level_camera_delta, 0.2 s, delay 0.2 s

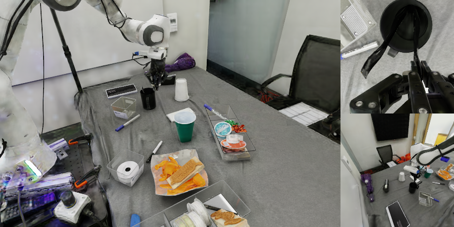R -102 493 953, -17 98 -11, 84 20 51, 8. Camera 632, -3 57 82, 100 5 0

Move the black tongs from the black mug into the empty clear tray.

R509429482500500500492
